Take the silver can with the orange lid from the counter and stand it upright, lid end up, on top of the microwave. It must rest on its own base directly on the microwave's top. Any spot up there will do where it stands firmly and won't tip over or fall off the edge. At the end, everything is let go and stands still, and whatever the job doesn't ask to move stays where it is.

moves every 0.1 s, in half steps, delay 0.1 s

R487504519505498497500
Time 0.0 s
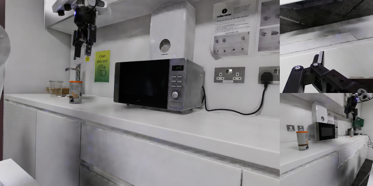C502 R445476397495600501431496573088e388414293

R472506536510496492500
R447512569518492486500
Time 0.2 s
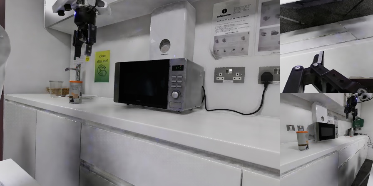C502 R445476398496600502431496572088e388414293

R425516590526490480500
R412520601534490473500
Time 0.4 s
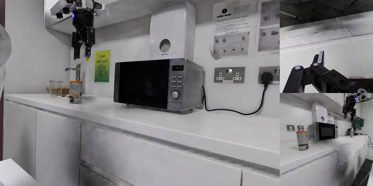C502 R442477404499600506429495570088e388414293

R410520603540490471500
R414518596543488470500
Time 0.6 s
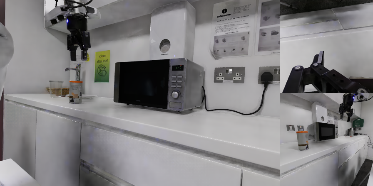C502 R436478413505599514426495567088e387415292

R419516589545488468500
R423516584545488468500
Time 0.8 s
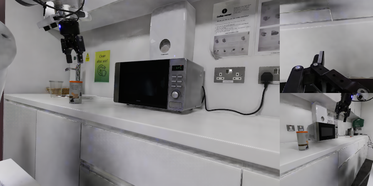C502 R429480421512596525423494563088e386416290

R427516583545488468500
R427516583545488470500
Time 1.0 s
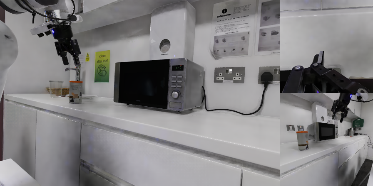C502 R423481429519591536419493559088e385418288

R429514585543488470500
R428514589543488470500
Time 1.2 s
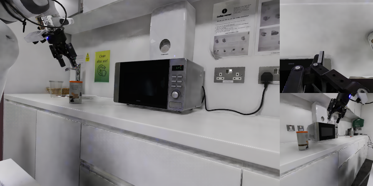C502 R418482435525585547417494555088e383419288

R429516593543488470500
R432520604541488469500
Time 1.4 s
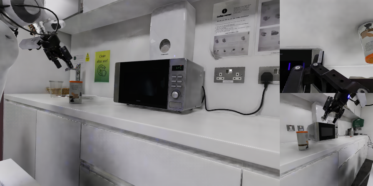C502 R411483442528576558414494550088e380419290

R431522615541488467500
R437526618536490472500
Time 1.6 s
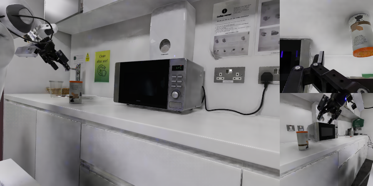C502 R405484449532567567411495546088e374420294

R440526621531490475500
R460522607519494484500
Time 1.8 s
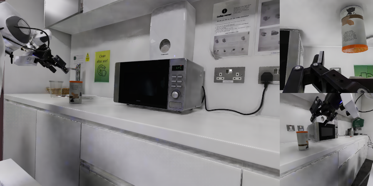C502 R400487457534557575410498543088e367422302

R476518595511498490500
R489506565505500495500
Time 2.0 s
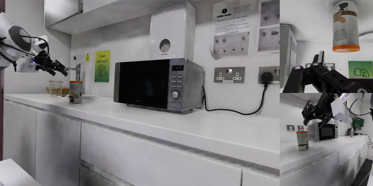C502 R397489464535552578409500541088e361424310

R493498542
R494496523
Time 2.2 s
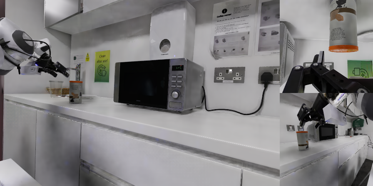C502 R396490468536551578409501541088e358425315

R492496515
R495498511
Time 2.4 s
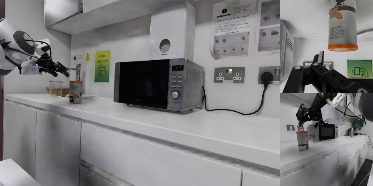C502 R396490469536551578409501541088e358426316

R495500511
R498500510
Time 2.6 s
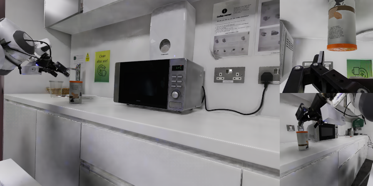C502 R396490469536550579409501541088e358426316

R500500508
R500500506
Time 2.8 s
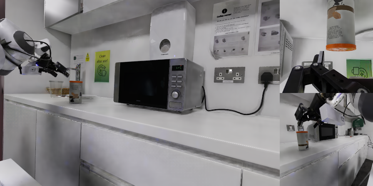C502 R395490470536550579409501541088e358426316

hold
hold
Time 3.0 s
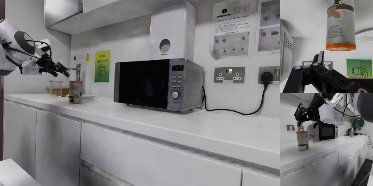C502 R395490471536550579409501541088e358426317

hold
hold
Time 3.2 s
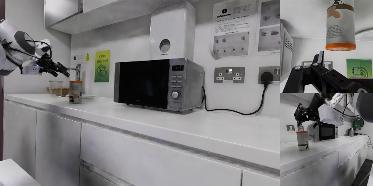C502 R395490471536550579409500541088e358426317

hold
R514516518
R525534539
R537548559
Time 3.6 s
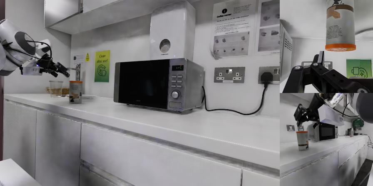C502 R396491472536550579409501541088e357426319

R543554573
R531538557
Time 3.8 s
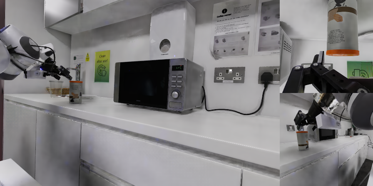C502 R399495475536550579409501541088e356426326

R525532554
R517528548
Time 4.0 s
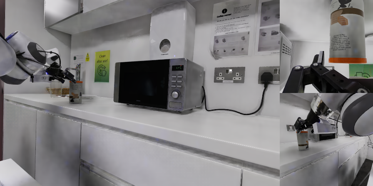C502 R402498480536550579409501541088e356427333

R513530545
R510522534
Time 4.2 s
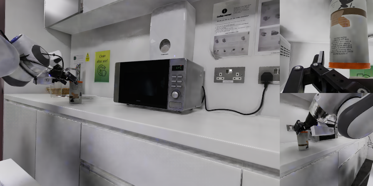C502 R403500483536550579409501541088e357427338

R511518530
R508514527
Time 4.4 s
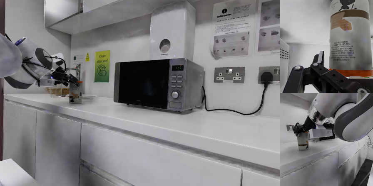C502 R404503486536550579409500541088e357428342

R506514524
R507512522
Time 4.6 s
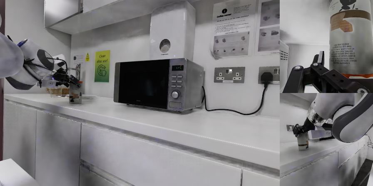C502 R405504487536551579409500541088e357428344

R507510520
R507510520
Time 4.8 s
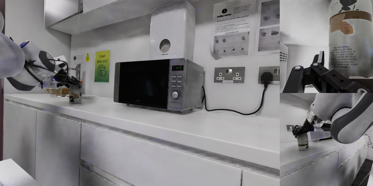C502 R406505489535551579409500541088e358429346

R508510518
R508510518
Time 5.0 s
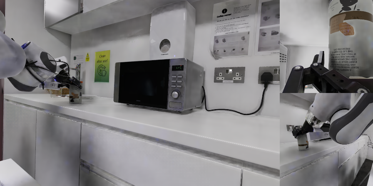C502 R406506490535551579409500541088e358429348

R507506514
R504504509
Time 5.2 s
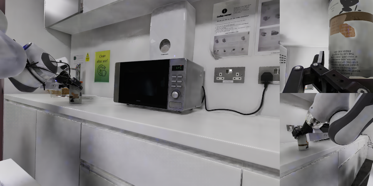C502 R406507491535551579409500541088e358429349

R502500507
R501500504
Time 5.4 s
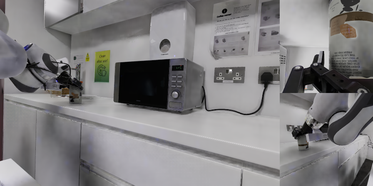C502 R407507492535551579409500541088e359430350

hold
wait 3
R502498500500502498460
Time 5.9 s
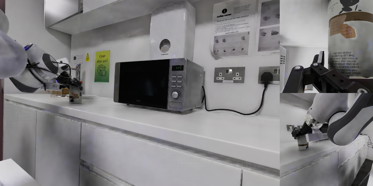C502 R407507492535551579409500541088e359430350

R502498500500502498460
R500498500500502498460
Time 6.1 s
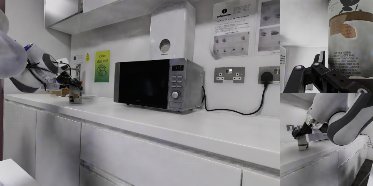C502 R407507492535551579409500541081e358430350

R500498498500502498460
R500498498500502498460
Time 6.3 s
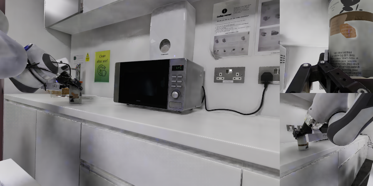C502 R407507492535551579409500541073e358430351

R501498496500500500460
R503480497500500500460
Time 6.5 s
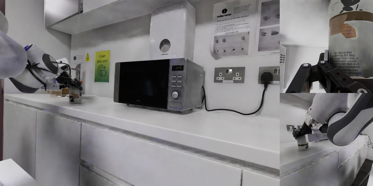C502 R407507492536550579409500541073e358431351

R503462497
R511426499
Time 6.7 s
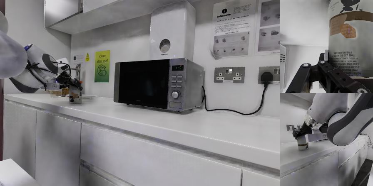C502 R407506493536550579409500541073e357431350

R513396497
R528374497
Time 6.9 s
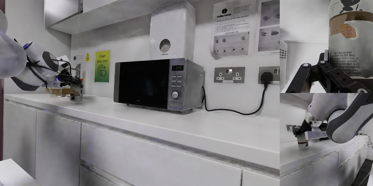C502 R408501493537548580409500542073e358430349

R540364496493496502490
R557368496490496506490
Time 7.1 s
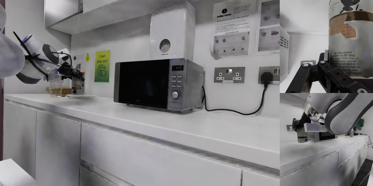C502 R410490493539546580410501543073e359427345

R569376497488494505490
R573384498488494507490
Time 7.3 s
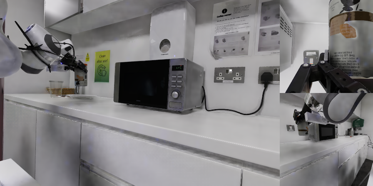C502 R414478494540544580410501544073e363422341

R572390500486492507490
R572394502486492507490
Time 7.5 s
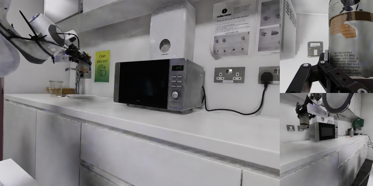C502 R420466493540544580411500545073e369417338

R571396506486490507490
R574402509486490507490
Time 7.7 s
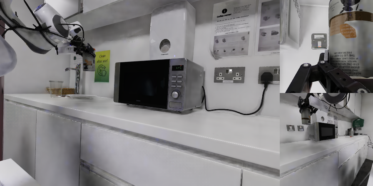C502 R425455493540544580411500545073e374413335

R578406512486490505490
R594422514486490505490
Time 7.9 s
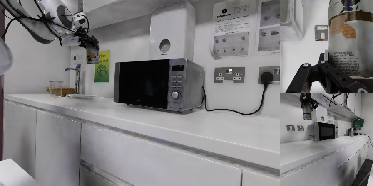C502 R431443493540544580411499545073e380410333

R607434517484490504490
R628462523484490504490
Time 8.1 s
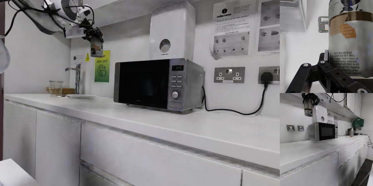C502 R437433493540544580411499545073e385408332

R641486528484490506490
R653520533486490507490
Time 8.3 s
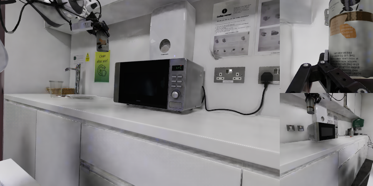C502 R446425492541544580411500545073e390406332

R658544536486490507490
R659564539486488507490
